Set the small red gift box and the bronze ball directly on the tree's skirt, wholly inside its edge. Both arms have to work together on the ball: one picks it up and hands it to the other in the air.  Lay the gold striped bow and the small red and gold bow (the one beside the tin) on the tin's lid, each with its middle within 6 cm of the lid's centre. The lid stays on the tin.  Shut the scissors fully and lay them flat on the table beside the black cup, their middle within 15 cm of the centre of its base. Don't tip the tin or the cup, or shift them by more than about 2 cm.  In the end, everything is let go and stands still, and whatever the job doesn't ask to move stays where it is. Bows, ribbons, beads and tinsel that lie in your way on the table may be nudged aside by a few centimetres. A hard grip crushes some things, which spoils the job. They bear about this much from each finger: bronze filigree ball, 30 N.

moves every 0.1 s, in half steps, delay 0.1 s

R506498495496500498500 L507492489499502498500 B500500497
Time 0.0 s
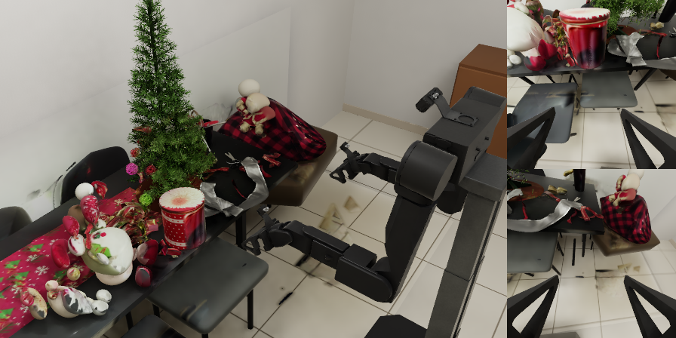C535 R585799682442556560564486575099e679772612 L497797575429554545559512580099e587772498

R511492488495498497500 L511480473498502494500
R521476478488496494500 L527450445497506490488
R532466464481494489500 L535430413493508488489
R553450460480492488500 L539404386490510490483
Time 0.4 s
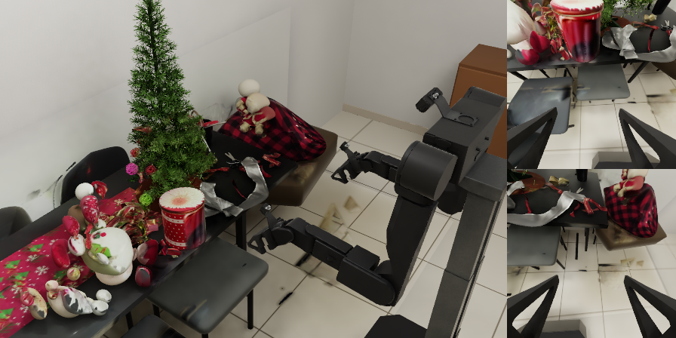C535 R587799678445565553563490577099e680772612 L503794571438563546565508576090e587771493

R561440458476492486500 L545392387490512488488
R558440466481494487500 L547384387491512489482
R544446469485494491500 L549386389491514489489
R531462478491494495500 L547398395490512490485
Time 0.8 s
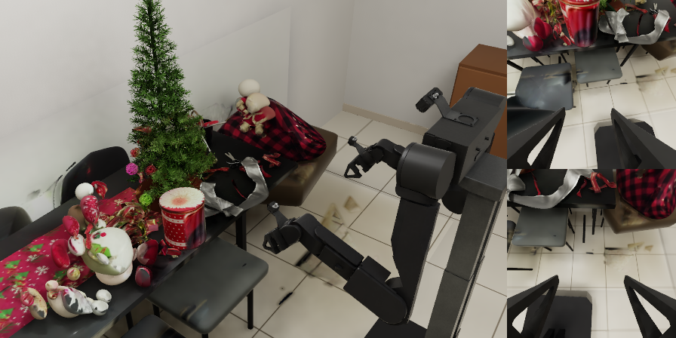C535 R597791669451580536559499581099e686771611 L515777550455576547573501568066e589764473

R524474488497496497500 L538410404488510492491
R516488495 L529436438493508495492e480428408
R510492500 L513456456494504502500e476428419
R508496501 L514482476493506501500
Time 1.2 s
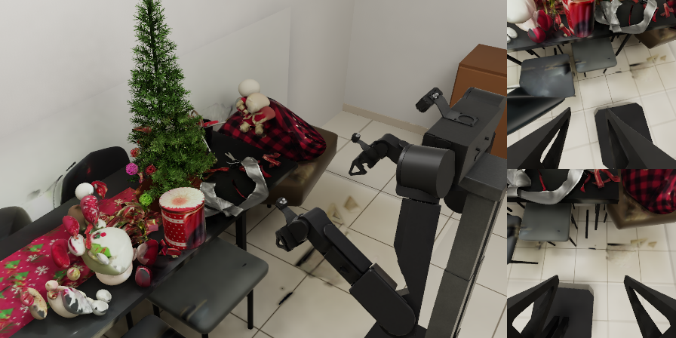C535 R600787666452582532557501582099e688771612 L522762534464581545577499564051e586754456

R508496501 L506492495
R508496501 L506496501
R508496501 L504498499
R508498501 L504498499
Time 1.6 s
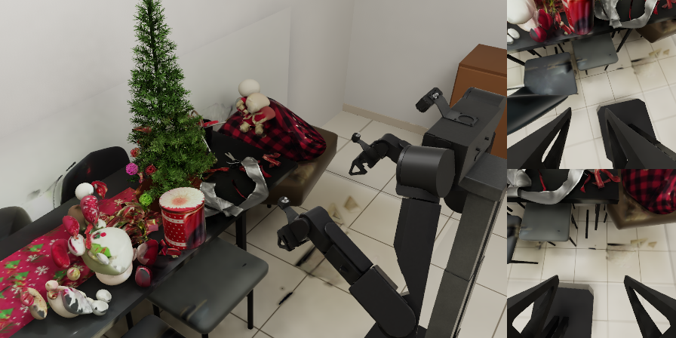C535 R600787666452582532557501582099e688771612 L522761532464582544579501562050e584749451

R504500499 L504498499
hold
hold
hold
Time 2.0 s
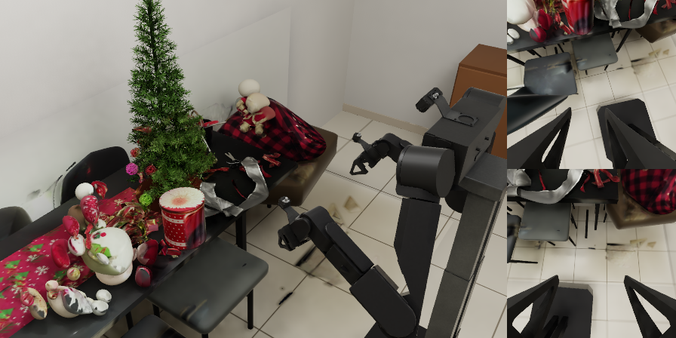C535 R601787666452582532557500582099e689771612 L523761532464582544579501562050e585749451

B505501500
B509502500
B514503500
B518504500
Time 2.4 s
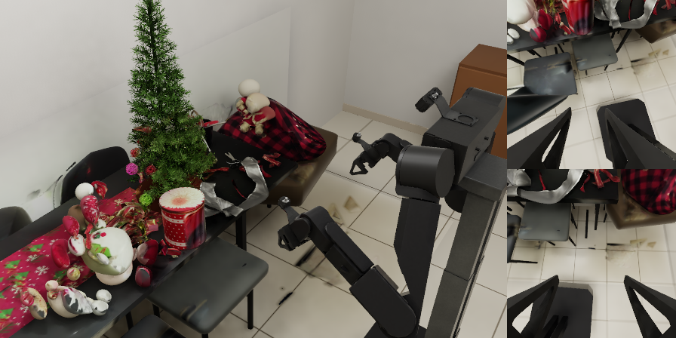C535 R600787667452582532557500582099e688771612 L523761532464582544578501562050e584749451

B520504500
B520505500
B520505500
B520505500
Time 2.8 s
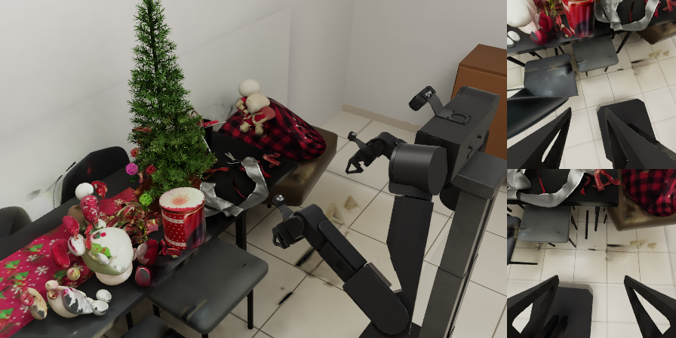C535 R596787669452582532557500582099e684771614 L518761534464582544578501562050e580749453

B520505500
B519505500
B519505500
B519505500
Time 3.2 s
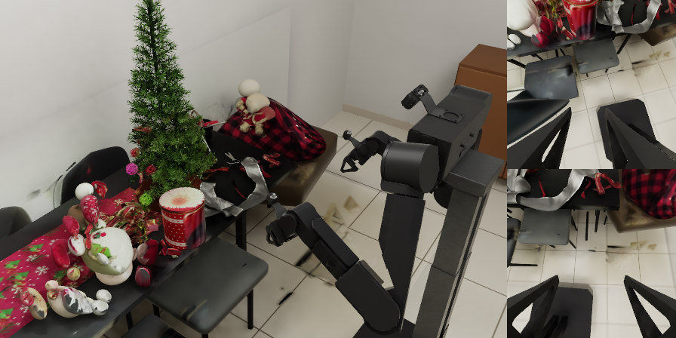C535 R592787671452582532557500582099e680771617 L514761536464582544578501562050e576749455

B519505500
B520505500
B520505500
B520505500
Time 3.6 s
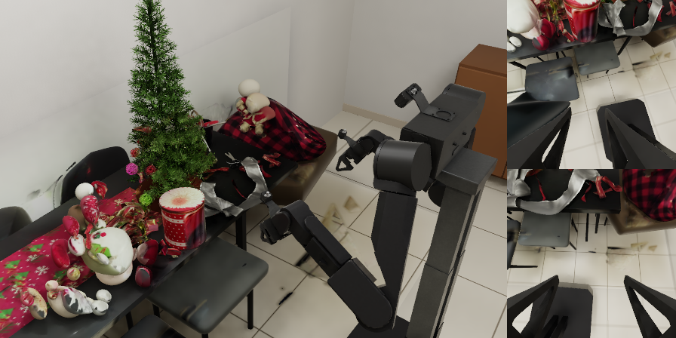C535 R587787673452582532557500582099e675771619 L510761539464582544578501562050e571749458

B520505500
B520504500
B520504500
B519504500
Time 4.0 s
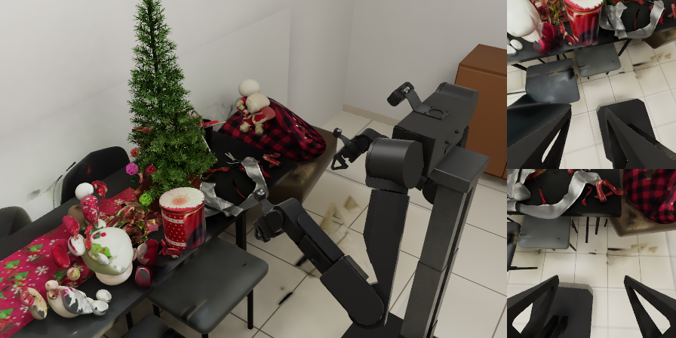C535 R583787676452582532557500582099e671771621 L505761541464582544578501562050e567749460

B519505500
B519505500
B519505500
B520505500
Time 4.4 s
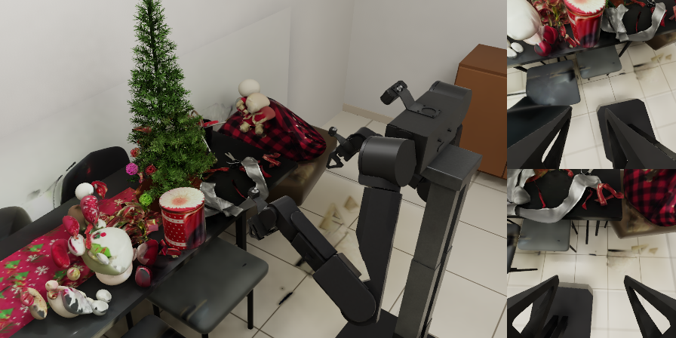C535 R579787678452582532557500582099e667771623 L501761543464582544578501562050e563749462

B520505500
B520505500
B520505500
B520505500
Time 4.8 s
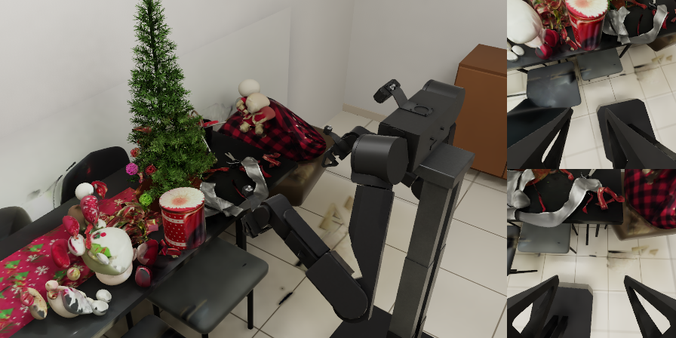C535 R574787680452582532557500582099e662771626 L497761545464582544578501562050e558749464

B520505500
B519505500
B519505500
B519505500
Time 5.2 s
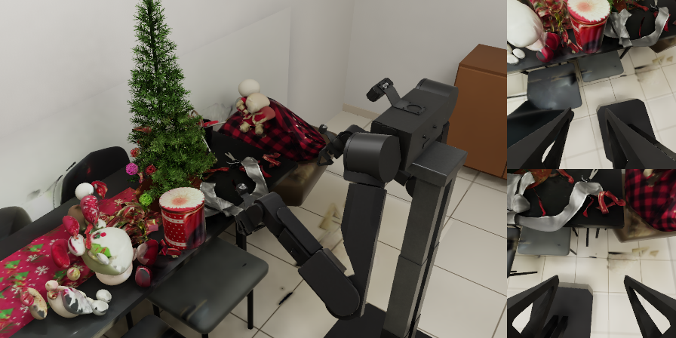C535 R570787682452582532557500582099e658771628 L492761548464582544578501562050e554749467

B519505500
B520505500
B520505500
B520505500
